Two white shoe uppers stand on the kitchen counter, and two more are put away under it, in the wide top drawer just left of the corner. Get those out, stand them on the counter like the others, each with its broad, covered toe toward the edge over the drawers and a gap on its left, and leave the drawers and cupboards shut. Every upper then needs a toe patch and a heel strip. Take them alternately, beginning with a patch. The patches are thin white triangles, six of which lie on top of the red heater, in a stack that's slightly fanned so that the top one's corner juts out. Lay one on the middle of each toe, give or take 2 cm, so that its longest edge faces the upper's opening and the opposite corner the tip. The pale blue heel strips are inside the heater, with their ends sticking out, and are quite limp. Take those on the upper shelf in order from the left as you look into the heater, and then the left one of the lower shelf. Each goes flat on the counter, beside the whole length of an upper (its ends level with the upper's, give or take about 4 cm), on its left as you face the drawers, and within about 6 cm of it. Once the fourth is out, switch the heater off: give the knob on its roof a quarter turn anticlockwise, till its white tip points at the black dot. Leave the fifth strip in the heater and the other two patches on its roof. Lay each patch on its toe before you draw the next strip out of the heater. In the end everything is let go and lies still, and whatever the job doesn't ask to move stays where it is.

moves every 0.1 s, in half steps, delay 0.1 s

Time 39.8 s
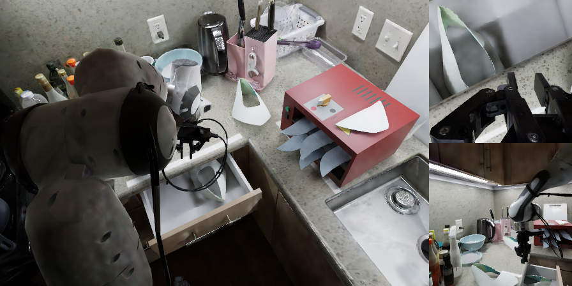C552 R454708387486596478401484495026e453575305

R536530467492442499500
R538530468492442499500
R538530468492442498500
R538530466494444498500
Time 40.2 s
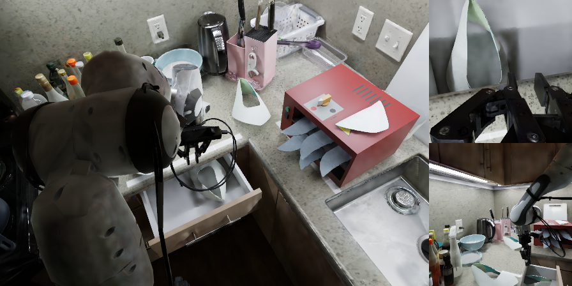C552 R459712385493596474407484467026e453576307

R526522473494460498500
R523522474496464499500
R523520474496464499500
R525522475498464499500
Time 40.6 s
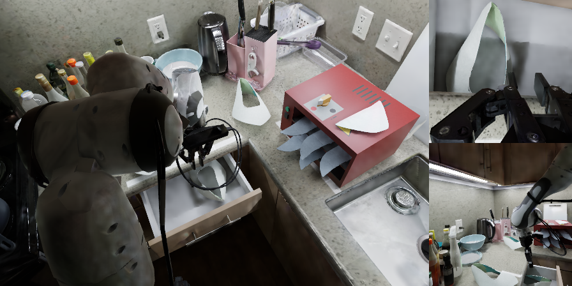C552 R463714382498596471416483449026e454577308

R519518479499474497500
R517518480499478497500
R517516480499478497500
R517518480499476497500
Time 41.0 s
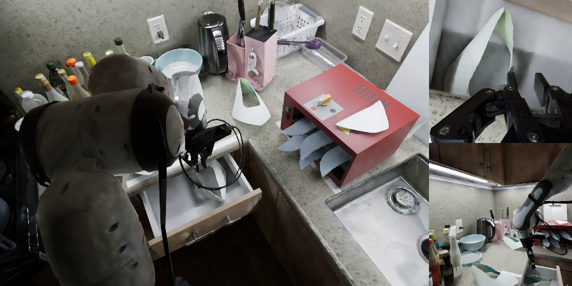C552 R466716381502595470425482436026e454578308

R519518479501476498500
R517518480501478498500
R514514482501484498500
R509510484499492497500
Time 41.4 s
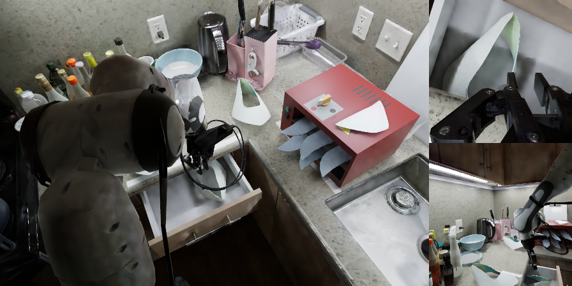C552 R468718380505595471433482428026e454578308

R506508487
R506506487
R506506487
R506506487
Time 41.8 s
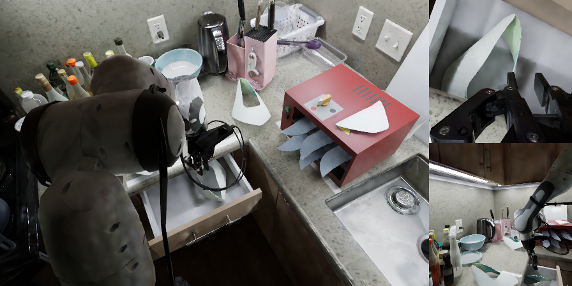C552 R468718379506595471434481427026e454578308

R504506489
R502504492
hold
hold
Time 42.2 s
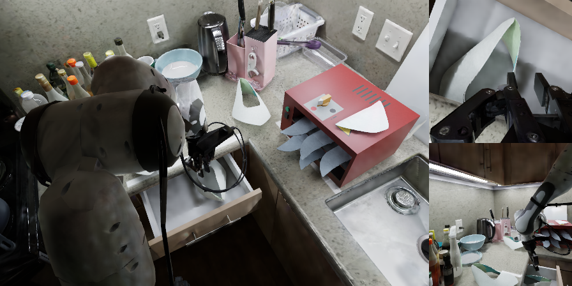C552 R469719378507595470435481426026e454578308

hold
hold
hold
hold
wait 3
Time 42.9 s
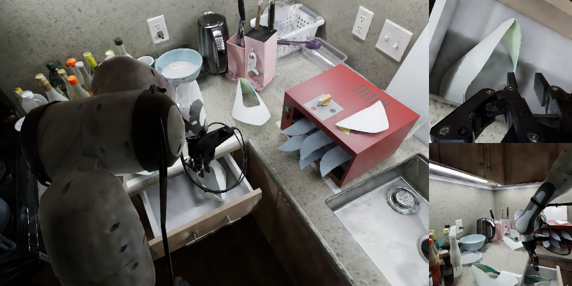C552 R469719378507595470435482427026e454578308

hold
R502516494
R502538486
R505562478500502500500
R507584473
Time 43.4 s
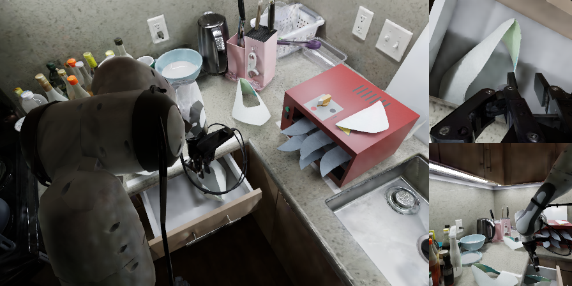C552 R469721377507595471434482427026e454578309

R509596473
R509602473500504500500
R508602475
R507598477
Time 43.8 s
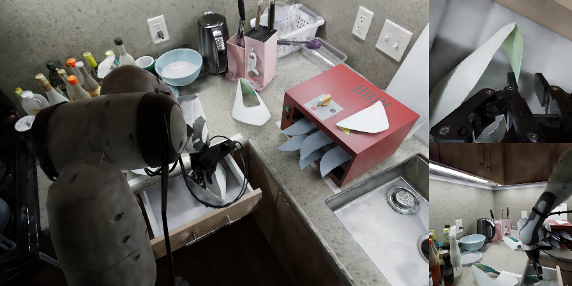C552 R470733372508595471434483427026e454582313

R504572487
R502546494
R499524502
R498512508
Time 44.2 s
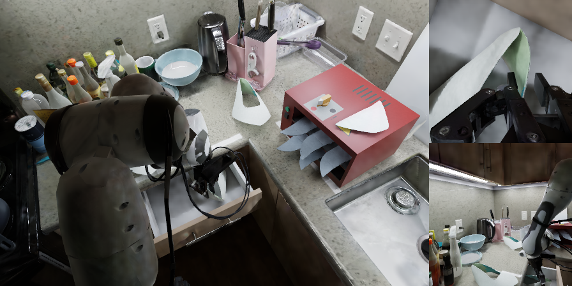C552 R471742369509595471434484427026e454587317

R498508508
R496508507
R496508507499502504473
R496508505499502504473
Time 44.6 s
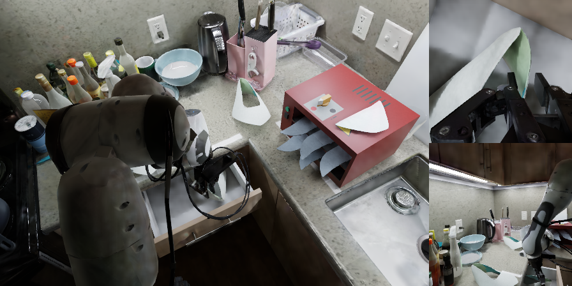C552 R471742369508595471433484428025e454587317

R497508503499500504476
R497506501497498501486
R500504500497498501493
R500504500497498501493
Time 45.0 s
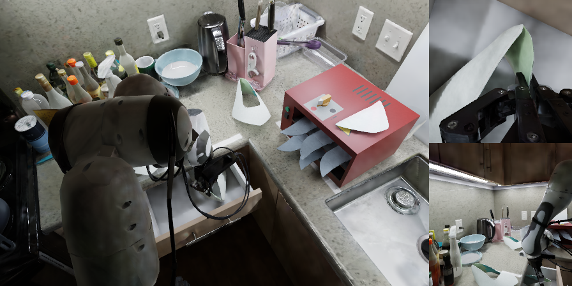C552 R471743370507596471432483428006e455587317

R498504499497498501493
R498504499
R500504500
R500504500
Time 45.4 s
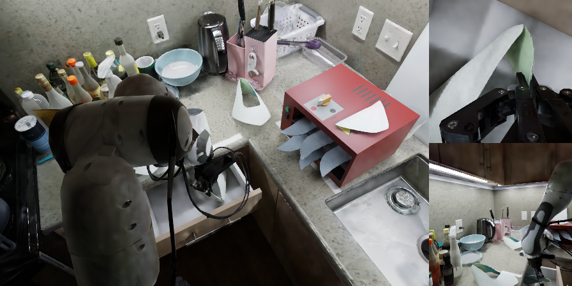C552 R471743370507595470433482428006e455588317

R500504500
R501484498489500494493
R501464496478500489493
R502440492466500483493
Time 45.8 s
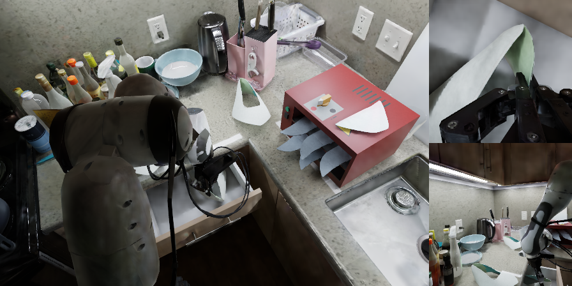C552 R471742370506595468433480428006e455588318

R506420489457500476493
R511414493456500469493
R516416497454500466493
R523424495455500464493
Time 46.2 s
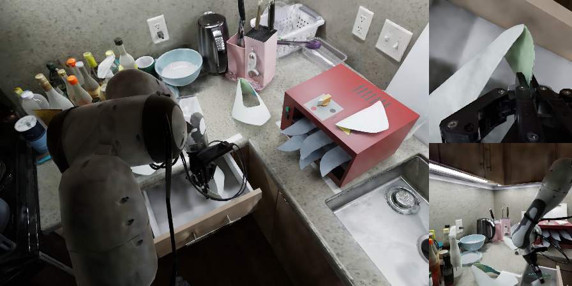C552 R469733368512585449433469433006e452590319

R528430492453500464493
R540430473468500469493
R550426455483500475493
R559418435494500481493
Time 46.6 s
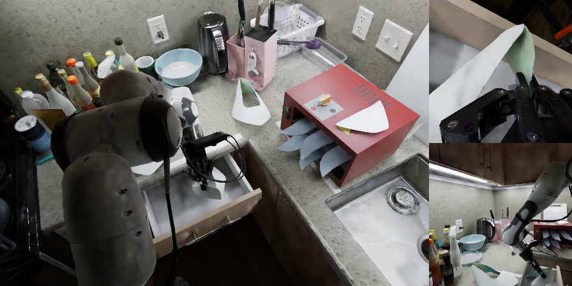C552 R470725365520571432430462439006e449595322

R560406419499500485493
R557396403502500488493
R551390395505500491493
R546380397512500495493
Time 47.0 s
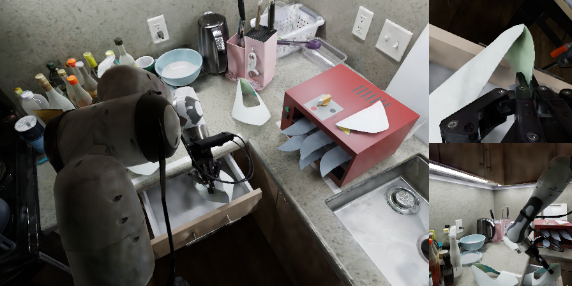C552 R477717357523567430428463441006e450589318

R540374404521498500493
R528370427535498507493
R516368444546498515493
R505376459551498517493
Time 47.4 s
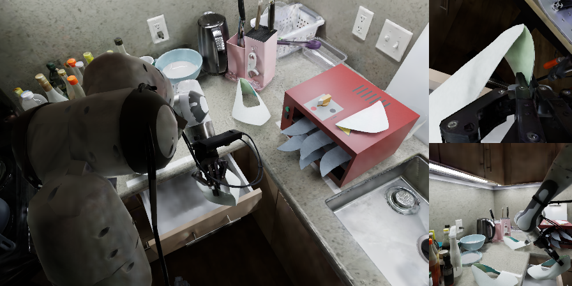C552 R482702349521573434428466439006e453575304

R500386468555498520493
R497422470542498514493
R498454466527498507493
R498484468514500502493
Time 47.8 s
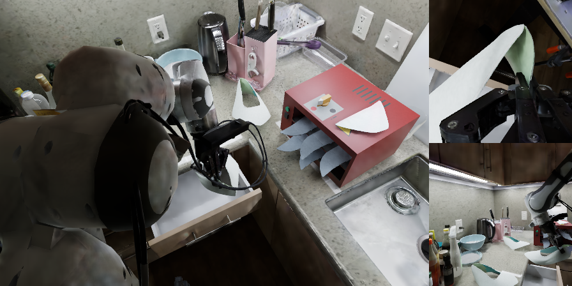C552 R483687349514586452431473433006e458562284

R500500473508498501493
R503506478505498497493
R504504480
R504498482
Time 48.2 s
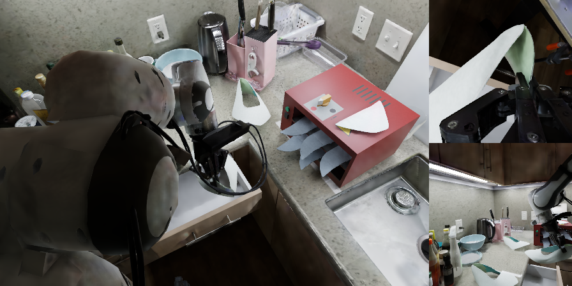C552 R482687347513588454432474432006e458560279

R502492486
R501490492
R499492496
R498498499
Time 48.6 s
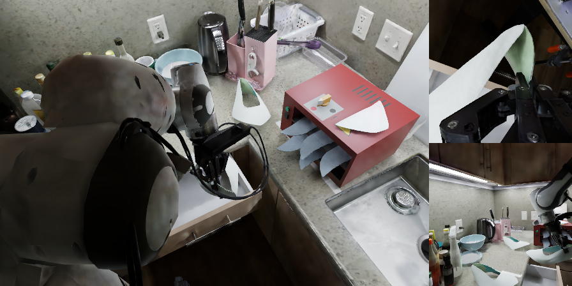C552 R483686345514589455432475431006e459559276

hold
R499504502
R501504503
R503504505
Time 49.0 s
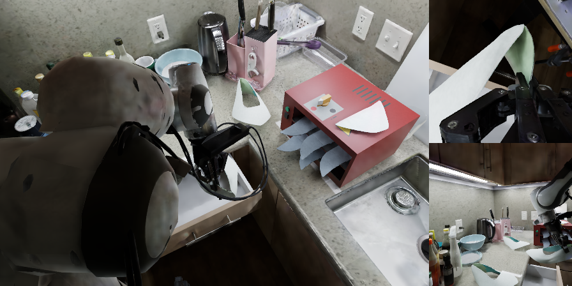C552 R482685344514589456432477431006e459559275

R503504503
R503504505
R503504505
R501502504
R501500504
R501498504
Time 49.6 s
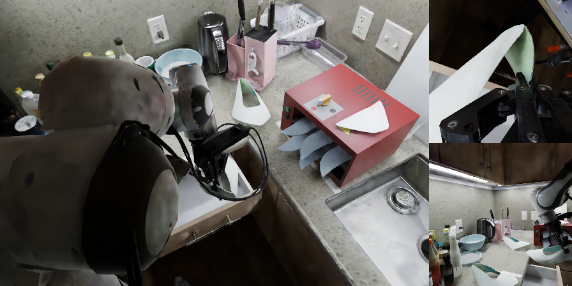C552 R483686344514589456432476431006e459559275

R501498504
R501498504
hold
hold
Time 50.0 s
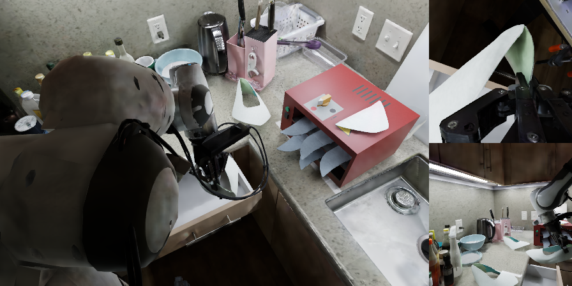C552 R483686345514589456432477431006e459559276

hold
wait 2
R496496513504514501493
R491494529506526502493
R487492546510542501493
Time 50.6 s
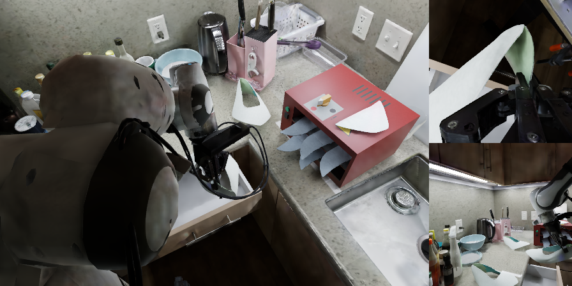C552 R483686346514589456431477431006e459559276

R483492560512550502493
R483494566512556502493
R484496568512558502493
R486500569512558502493
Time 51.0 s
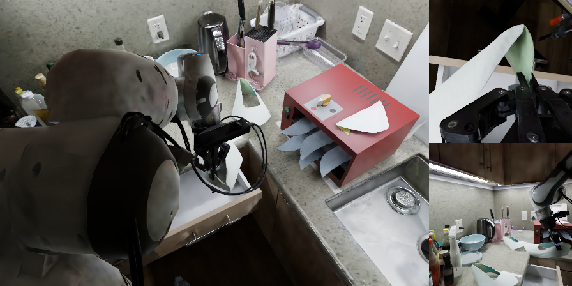C552 R480684354504592460416482449006e459560279

R485502571510558501493
R485504573508560501493
R486506575506560500493
R488508576504560501493
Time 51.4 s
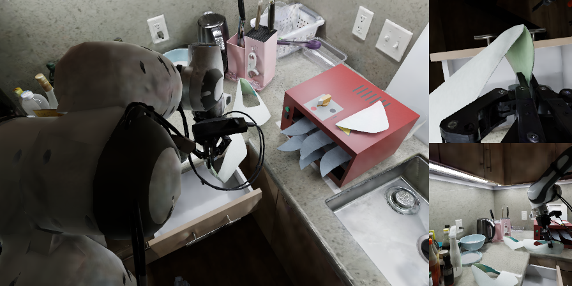C552 R478684362495593465406484470006e459562283

R488510576504560501493
R490510577504562501493
R490510577504562501493
R490510577504562501493
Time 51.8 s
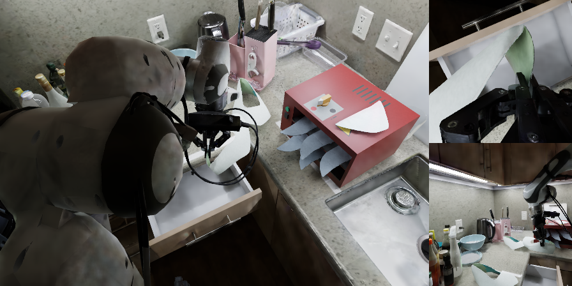C552 R475684373484594470401484502006e458565290

R489510579504562499493
R489510579504560499493
R489508579504560499493
R490508577504562501493
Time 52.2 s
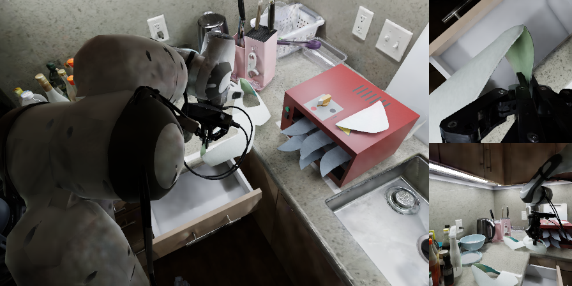C552 R472686383477595478406485530006e458568295

R492508577504562501493
R492508577506562502493
R492510577506562500493
R492510577504562499493
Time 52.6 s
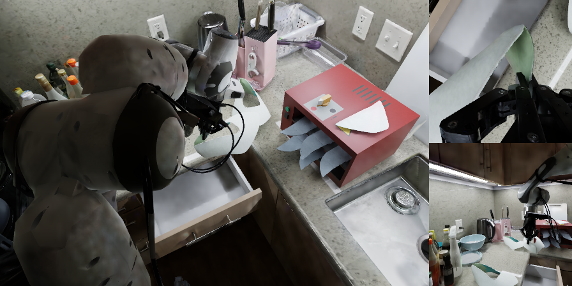C552 R470687394472595487419484556006e457570299

R490510577504562501493
R489510580502560501493
R489510580502560501493
R490510583502562501493
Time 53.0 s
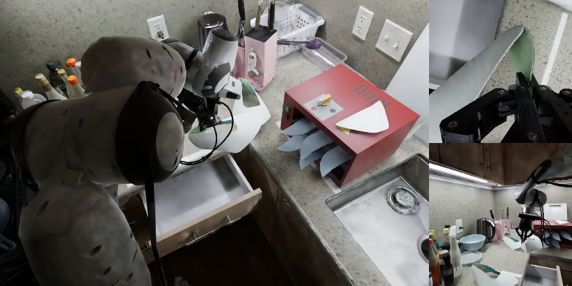C552 R468688404470595497438483577006e456573303

R490512583502562501493
R492512584500562500493
R492512582500562500493
R494512584502562501493
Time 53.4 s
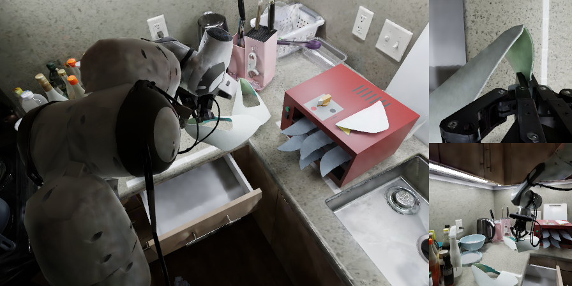C552 R465689415471596506463483591006e454576307

R494512584502562501493
R494512584502562501493
R496512585501562503493
R496512585501564503493e486542537
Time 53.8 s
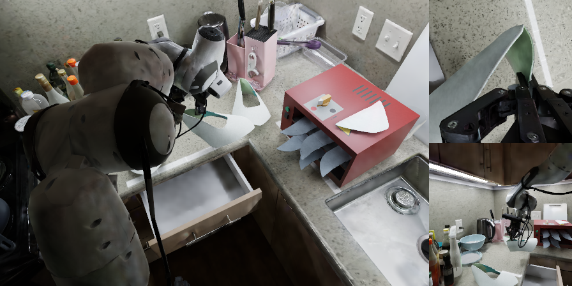C552 R463690426474596514491483598006e451581311

R497512585502564501493
R499514582502564501493
R497514579502562501493
R499516573502562501493
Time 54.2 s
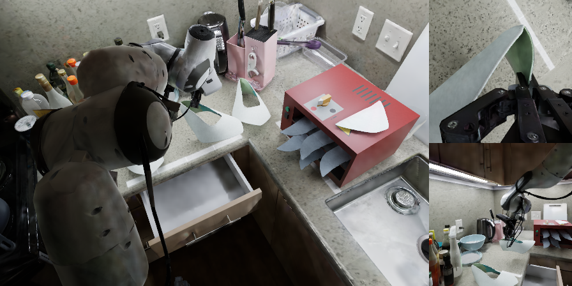C552 R460692437480596521521483596006e448586315

R500516570502562501493
R503526568502562501493
R502534570504562501493
R507548557504560501493
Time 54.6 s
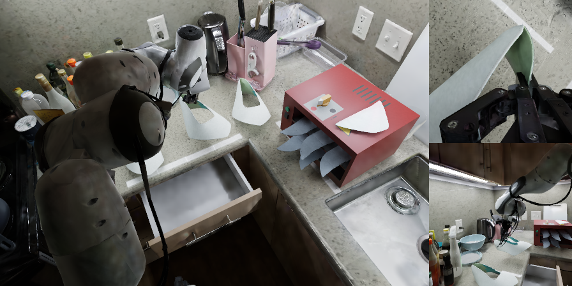C552 R459694445487596525547484587006e443592319

R509556543504554501493
R513556532504546501493
R513548523504534501493
R515536520504524501493
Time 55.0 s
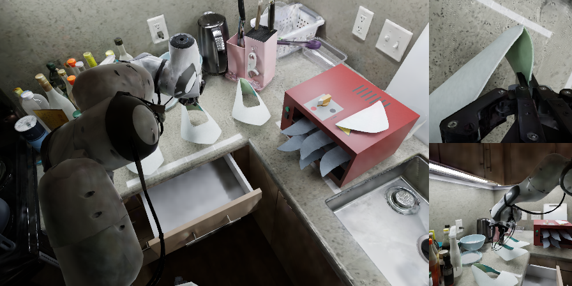C552 R458703450494596527566483573006e439599323

R516526516504516501493
R517518514506514502493
R515516513505512504493
R515516511505510504493
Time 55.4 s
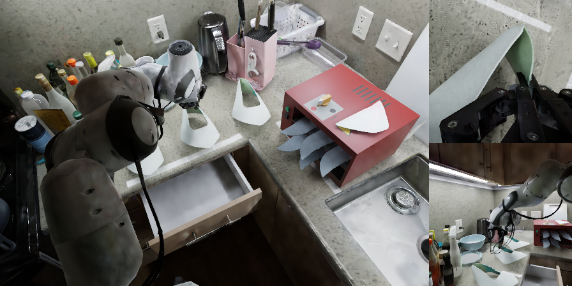C552 R458708451496596528570483569006e438603324

R513516511503510503493
R513516511503510503493
R511510512505510504493
R513504513505508504493
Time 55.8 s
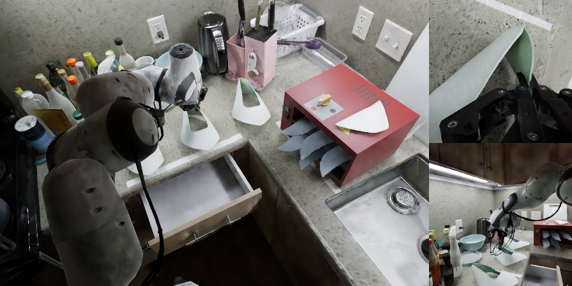C552 R458710450497596527571483568006e438604325

R511500512505508504493
R511500512505506504493
R511500510505506504493
R511500510503506503493
R512500508504506501493
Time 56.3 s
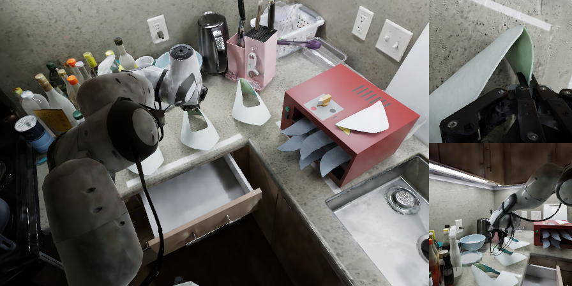C552 R458711451496596529572483567006e438605325

R510500508
R507502504
R504502501
hold
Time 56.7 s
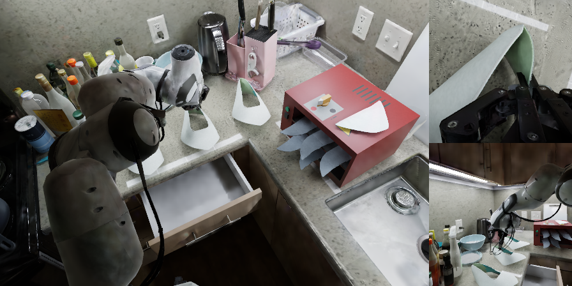C552 R459710452496595530574482565006e438605325

hold
hold
R502502501500500500520
R502502501500500500520
R500502500500500500519
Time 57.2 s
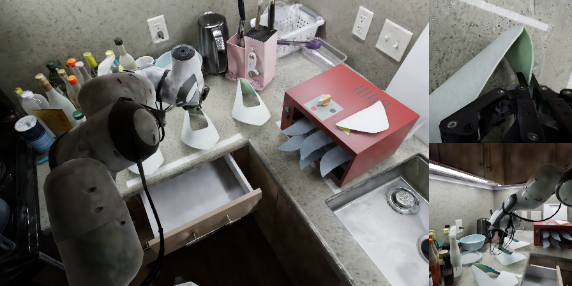C552 R459710452497595530574482565007e438605325

R498500499500498500510
R494496500
R494494500
R494496498
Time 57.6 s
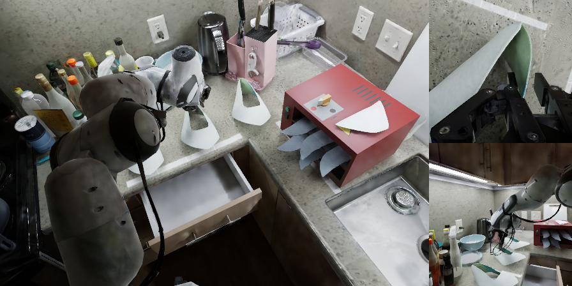C552 R460711452497595530574482565026e438606326

R495498496
R497498497
R497498495
R497498495
R499498496
R501466485
R502434475
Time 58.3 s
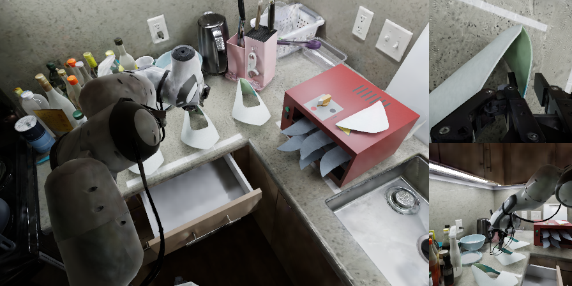C552 R460711453497595531574482565026e438605325

R510414449498494499500
R518404420495488496500
R525428392494478494500
R528454375492470491500
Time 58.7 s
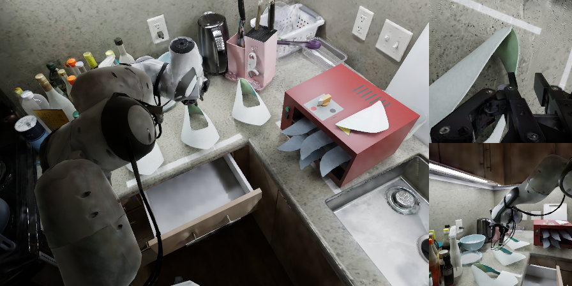C552 R461700451497594533571479567026e438598322

R531480367492466491500
R534494368494464487500
R533498372495464488500
R530496375497464489500
